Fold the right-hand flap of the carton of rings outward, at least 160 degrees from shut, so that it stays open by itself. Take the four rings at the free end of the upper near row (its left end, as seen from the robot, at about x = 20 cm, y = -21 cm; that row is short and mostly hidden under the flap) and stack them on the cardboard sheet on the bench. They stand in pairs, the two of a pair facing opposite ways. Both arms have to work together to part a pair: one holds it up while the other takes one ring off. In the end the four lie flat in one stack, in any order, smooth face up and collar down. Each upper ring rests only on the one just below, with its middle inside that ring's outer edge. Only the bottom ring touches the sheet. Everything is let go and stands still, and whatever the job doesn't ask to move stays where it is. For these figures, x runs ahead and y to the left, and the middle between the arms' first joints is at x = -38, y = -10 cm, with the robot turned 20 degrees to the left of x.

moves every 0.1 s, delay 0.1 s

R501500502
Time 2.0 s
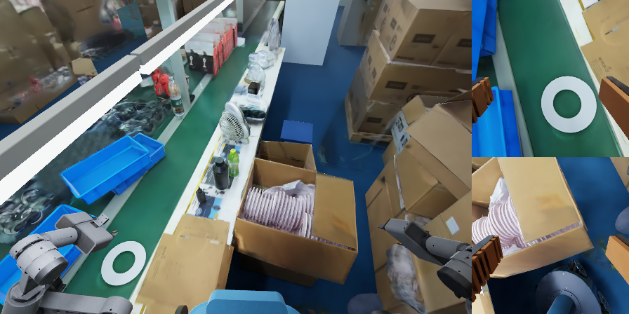C546 R630687329501583555573537443068 L384687339502582557579534448069

R505499507498501497500
R509499514497503494500
R511500522495503491500
R512502529494503488500
R511505536493503486500
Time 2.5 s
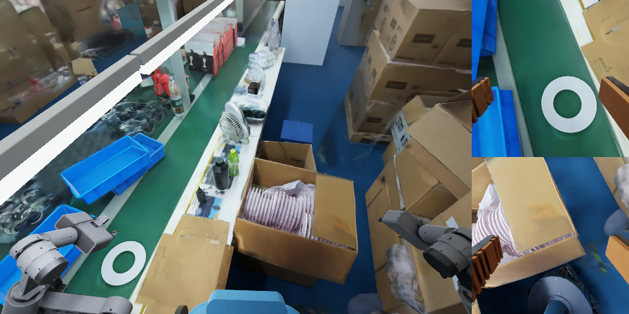C546 R634687337511586550575526439068 L384687339502582557579534448068

R509509542492503484500
R504515546491502482500
R498521549490500480500
R491529550489498479500
R483536549489496480500
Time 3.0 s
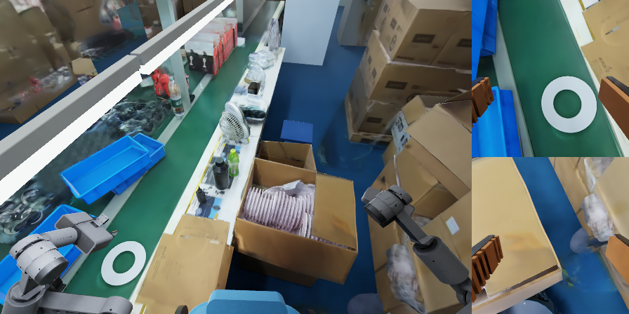C546 R637695361540585535576491436068 L384687339502582557579534448068

R476543545489494480500
R469549540490492480500
R462554532490491481500
R458556524490491483500
R456555516491490485500
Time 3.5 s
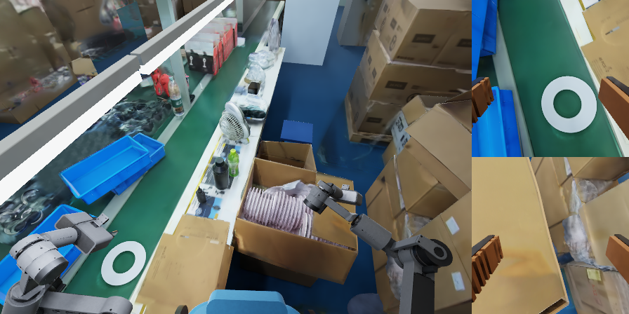C546 R623720383564572526574453451068 L384687339502582557579534448068

R456552508492490487500
R458547501493491489500
R462540497494492491500
R468531495496493493500
R476522494497495495500
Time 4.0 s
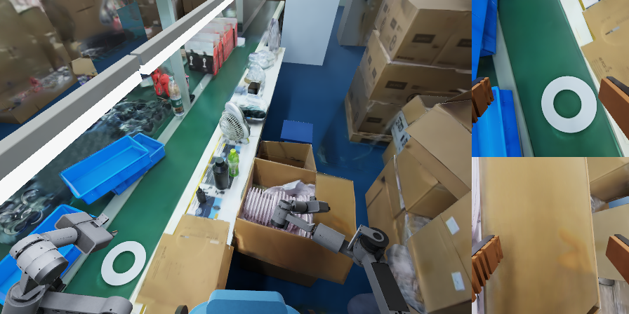C546 R602745386573562529569433472068 L384687339502582557579534448068

R487512496498497497500
R496503498
hold
R502498500
R502498500
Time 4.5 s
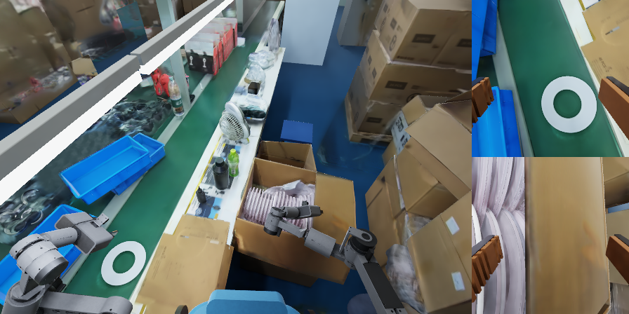C546 R596750385573561530567430476068 L384687339502582557579534448068

R502498500
hold
R505502499
R510505498
R513504497
R514502497
R514500497
R514499497
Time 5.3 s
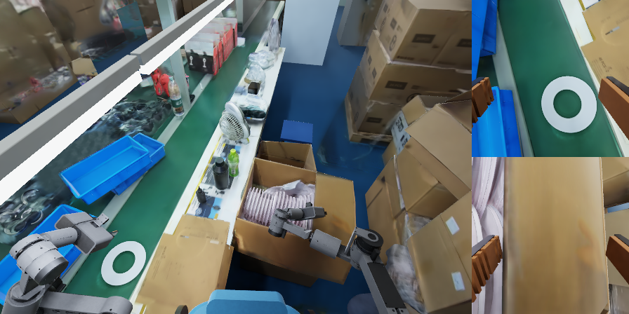C546 R602752384574560531567430477068 L384687339502582557579534448068

R513496496
R512493496
R513483496
R513473495
R515462495
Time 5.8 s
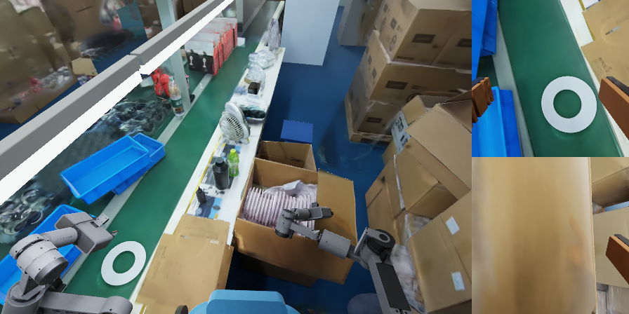C546 R608747381574560531567430477068 L384687339502582557579534448068

R516455494501501502500
R521454492502501504500
R526456491501500504500
R530463491501500505500
R531469491502500506500
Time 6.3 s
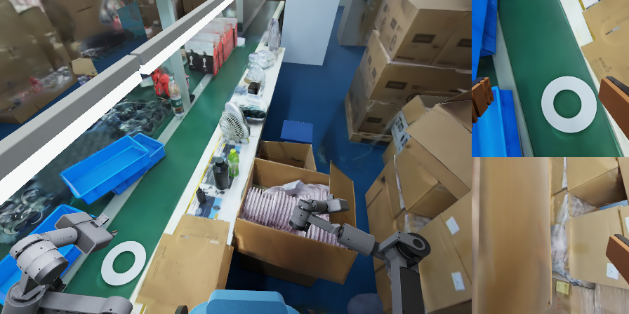C546 R618725377570564531571434476068 L384687339502582557579534448068

R532473490502500507500
R533475490503500507500
R520486494502501504500
R506496498
hold
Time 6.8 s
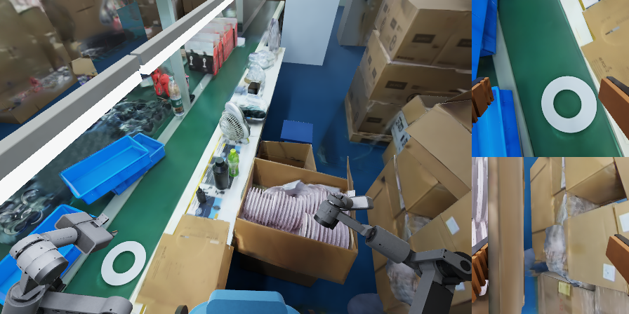C546 R631713373564569534577442473068 L384687339502582557579534448068

hold
hold
R504500500
R515501500499500502500
R528501498499500505500
R539500495500501507500
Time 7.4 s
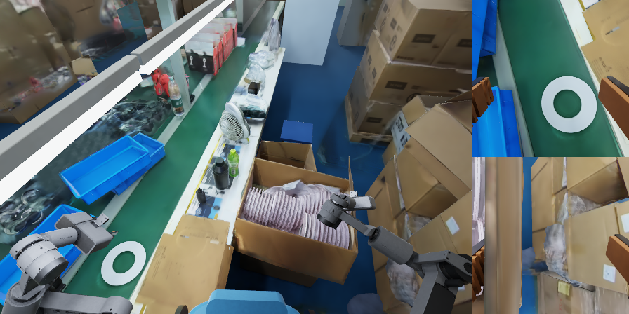C546 R635714372563571533578443474068 L384687339502582557579534448068

R547500492501501508500
R551501489501500509500
R551501486502500509500
R548501484504501509500
R543502484504501508500
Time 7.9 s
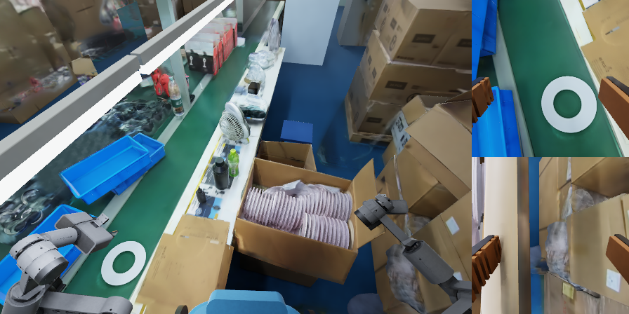C546 R659715367551578536586456474068 L384687339502582557579534448068

R536502484504501507500
R526502487504500506500
R516501492502500503500
R507500496
hold
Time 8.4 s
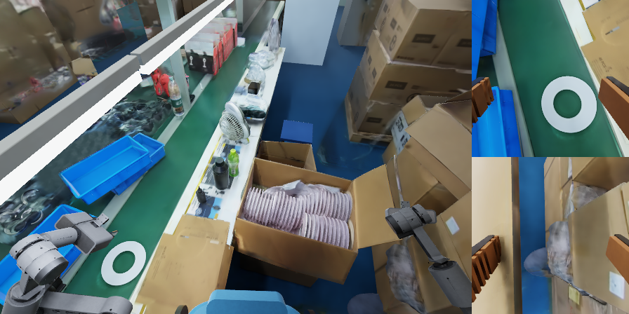C546 R673715360544580540589465471068 L384687339502582557579534448068

hold
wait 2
R502507502500500502500
R507525504499498505500
R515546505498498508500
R524560502499499510500
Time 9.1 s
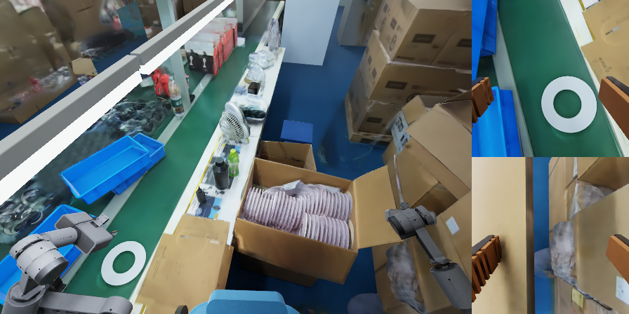C546 R675722361539582541591470473068 L384687339502582557579534448068

R532565496500500510500
R538562490501501508500
R540553485501503506500
R536539483501503503500
R523522488501502501500
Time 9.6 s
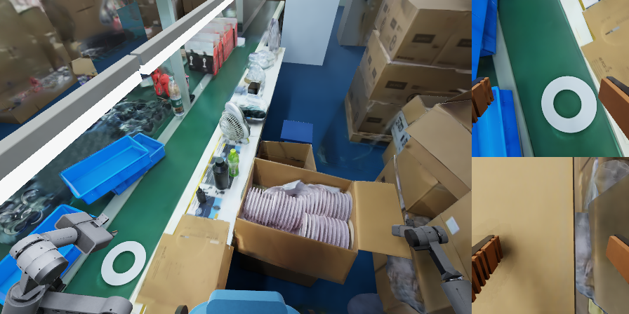C546 R692752358528586542595484472068 L384687339502582557579534448068

R509509494
R502502498
hold
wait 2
R493484502
R485468503
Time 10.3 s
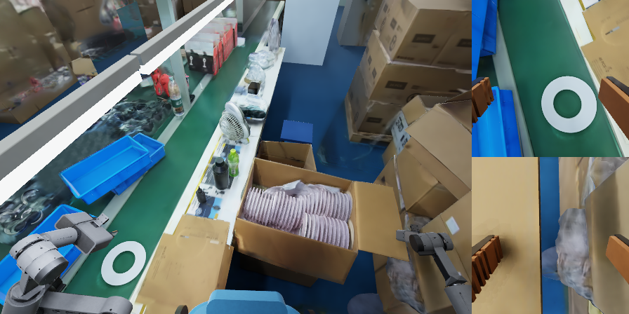C546 R696755355528586542594484471068 L384687339502582557579534448068

R474463504498501498460
R466463503494502496460
R461465504492501495474
R459468503492501495485
R457469503492502495494
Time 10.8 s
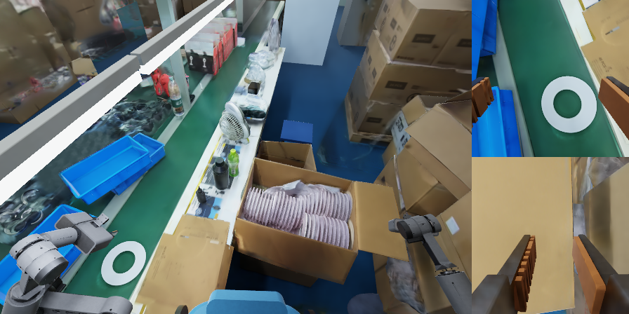C546 R680737356533589533593477470022 L384687339502582557579534448068

R457469503492502495500
R458469503492501494500
R458470502492501494500
R475483502495500497500
R492495502
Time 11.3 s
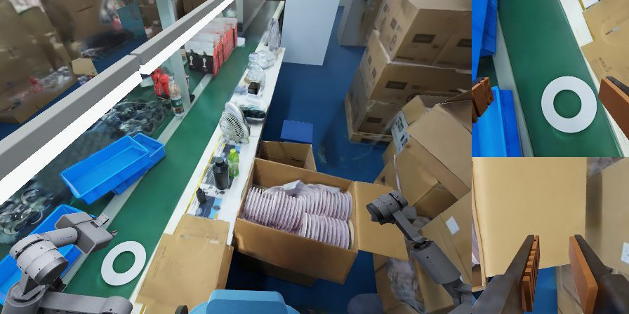C546 R659722358542589518589465471019 L384687339502582557579534448068

hold
hold
hold
R492504506501500501500
R470515520502499505500
R440529535502497510500
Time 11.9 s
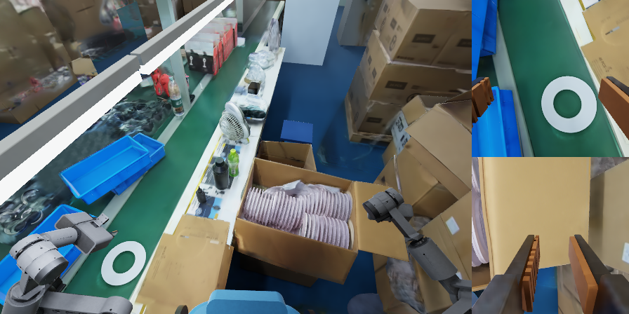C546 R655723361540590519589466471019 L384687339502582557579534448068

R414543541501497514500
R395552537500498517500
R386556526498498518500
R391552513496499518500
R410542503496501515500
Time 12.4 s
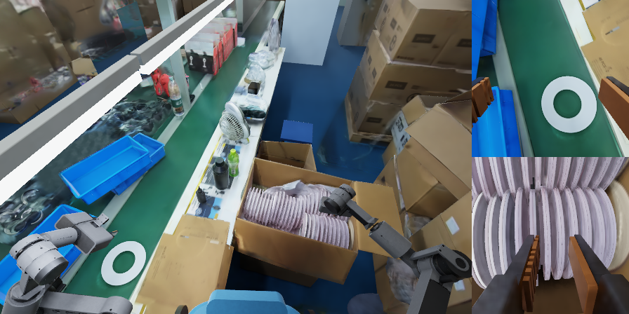C546 R613744379516596522596491472019 L384687339502582557579534448068

R444526499497501509500
R478510498499500503500
R496502499
hold
hold
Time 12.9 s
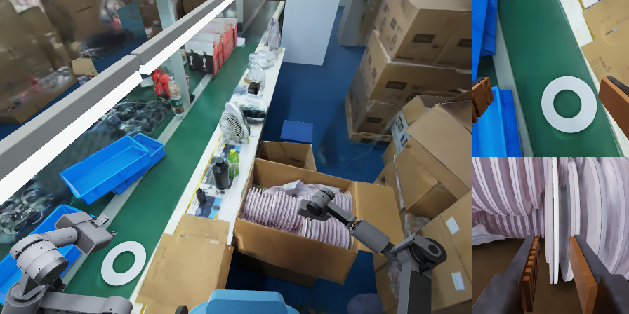C546 R587756380501598518596504471019 L384687339502582557579534448068

hold
R500505499
R499510497499499500500
R499511498
R500511500
R500512500
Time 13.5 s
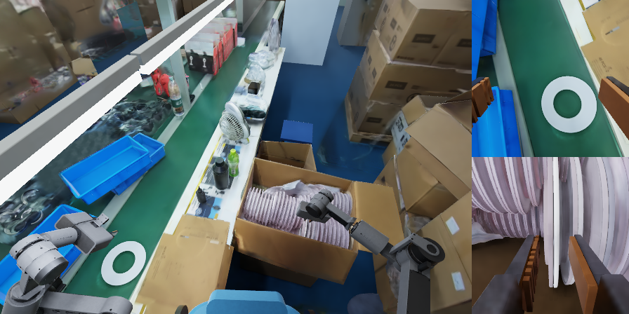C546 R587760380501598517596504472019 L384687339502582557579534448068

R500512499
R500508500
R500506500
R496504501
R493502502
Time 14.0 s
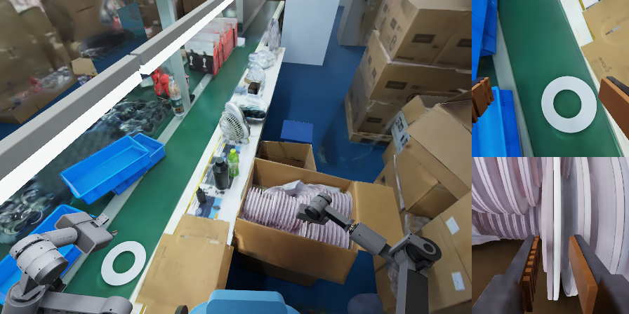C546 R587764380501598517596504472019 L384687339502582557579534448068

R495502501
R498503500
R501506500
R502510499
R502509499
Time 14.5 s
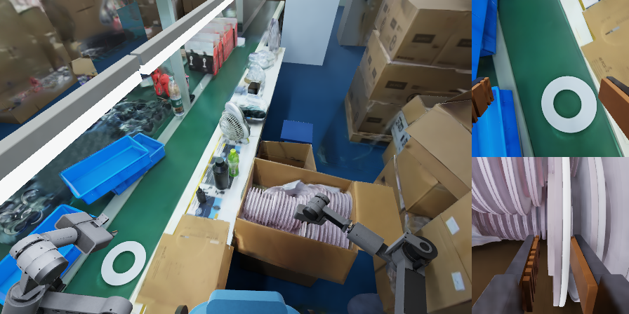C546 R585766380501598517596504472019 L384687339502582557579534448068

R502506499
R501502500501500500482
R500500500501500500482
R500500500500500500493
R500500500500500500493
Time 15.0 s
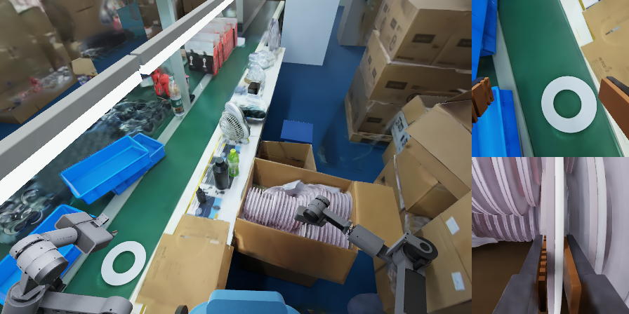C546 R586768380501598518596504472008 L384687339502582557579534448068

R500500500500500500493
R499496501
R498491501
R499478502
R499467503
R499456505
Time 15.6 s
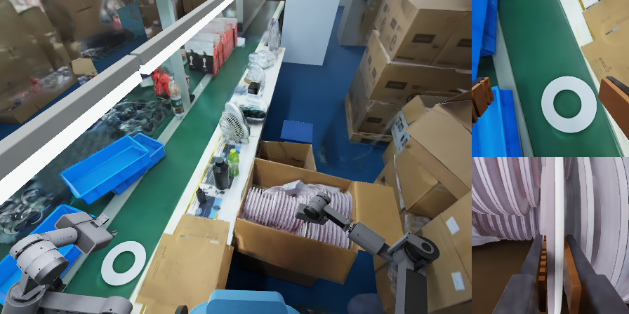C546 R586762380501598517596504472008 L384687339502582557579534448068

R502449507
R501445506
R499444505
R497444503
R497444502
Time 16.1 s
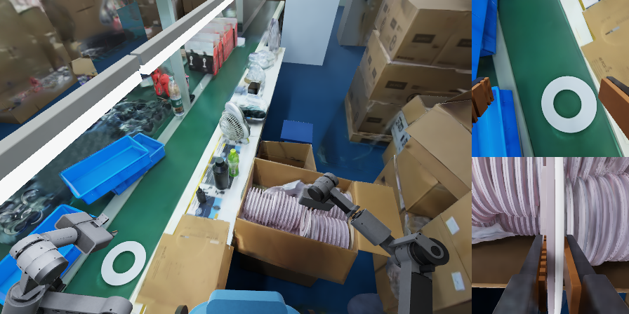C546 R586738383501598518596504472008 L384687339502582557579534448068

R492445498500503503493
R487446495500506506493
R480450485500509509493
R474455476500512512493
R472460469500512514493
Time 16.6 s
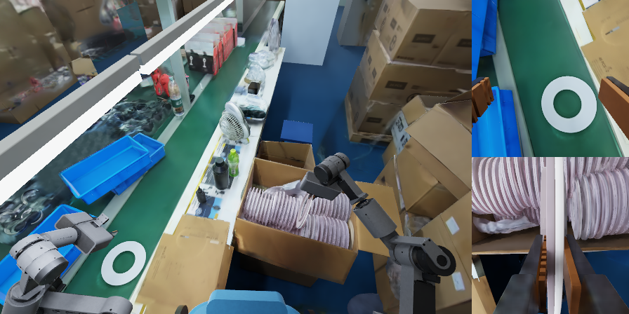C546 R579708379493598518591514461008 L384687339502582557579534448068

R472464465500512514493
R473467465500512514493
R473469466500512514493
R473470467500513514493
R474471468500513514493
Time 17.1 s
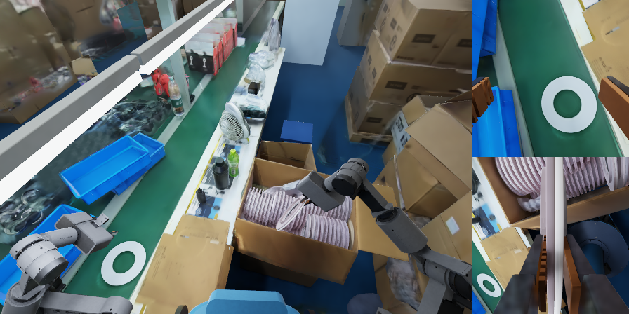C546 R563690362472593522572536440008 L384687339502582557579534448068

R486484482500506507493
R497496496
hold
hold
hold
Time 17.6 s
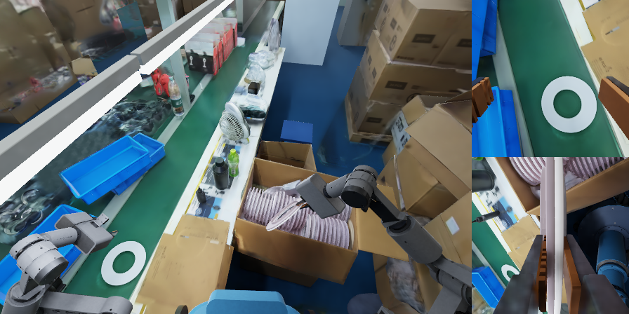C546 R557684356466590525563542435008 L384687339502582557579534448068

R497503499498501502493
R489513497494502506493
R477526494487504510493
R467536489479507514493
R458543482473510518493
R453545477467513520493
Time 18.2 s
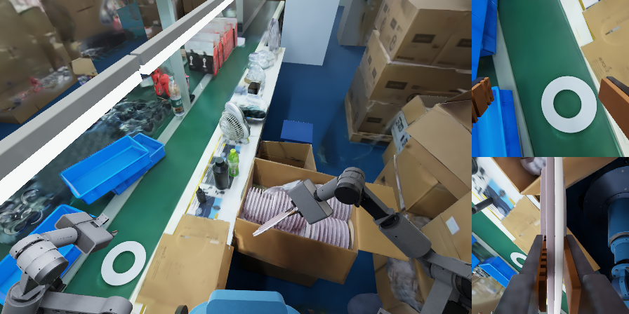C546 R546696352450586508549536420008 L384687339502582557579534448068

R452542473461516520493
R451537470455519520493
R454531470451521519493
R458525474448522516493
R464521479446522514493
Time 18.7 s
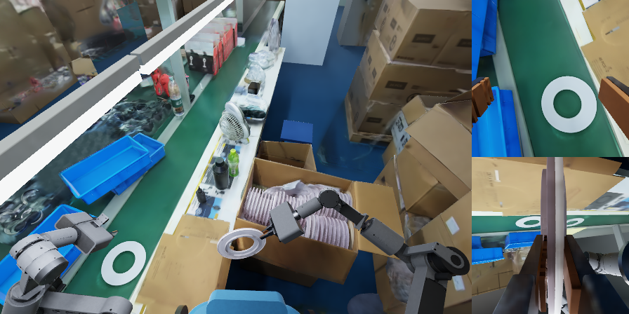C546 R520715339418552475512473404008 L384687339502582557579534448068

R470519485445521511493
R476518492447519508493
R481518496451517506493
R487519499456515505493
R492518500463512503493
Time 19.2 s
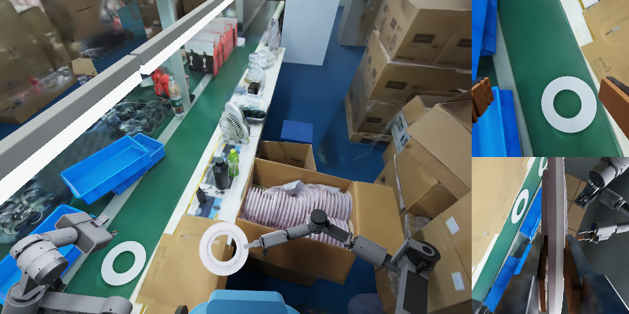C546 R506725334402509481498406466008 L384687339502582557579534448068

R495515500473508502493
R497509500485505501493
R499503500494502500493
hold
hold
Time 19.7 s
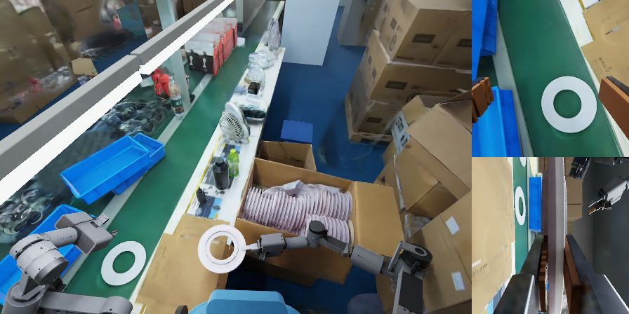C546 R504730334401501490499400500008 L384687339502582557579534448068

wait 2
L501500501
L503498503499501501500
L506496506497502501500
L510494509496503502500
L514493512495505503500
L519493515494506503500
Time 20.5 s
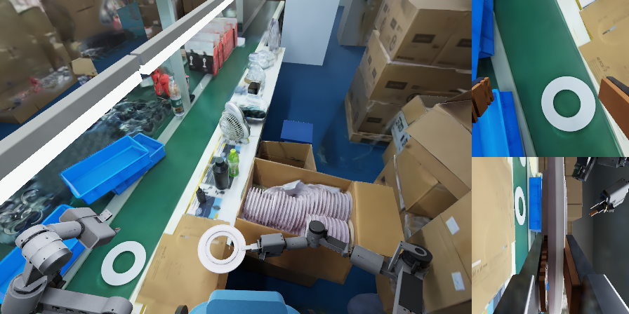C546 R504730334401501490499400500008 L387685342502584553576533444068

L524494518493506503500
L529495520492507503500
L535498522491508503500
L541501523491508504500
L546505522490508504500
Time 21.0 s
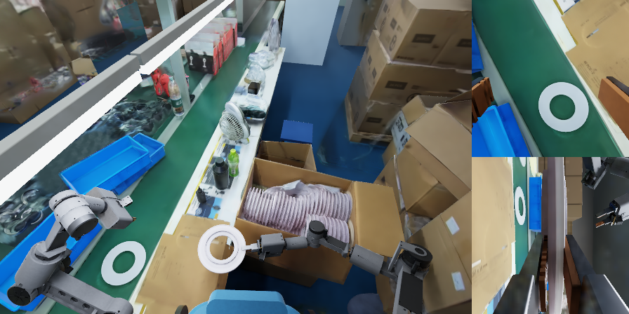C546 R504730334401500490499400500008 L402682352503591541566529431068

L551510521490509503500
L556515520490510502500
L559520517489510502500
L560524513489509502500
L561528508490509502500
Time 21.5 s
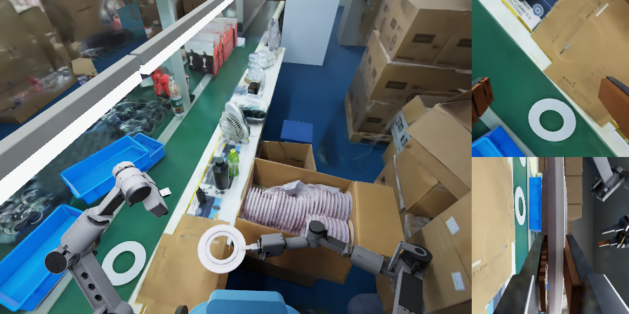C546 R504730334401500490499400500008 L431689361503597522552517417068

L561530504490509501500
L558531500491508501500
L555532496491508500500
L551531492492508500500
L544528490493506500500
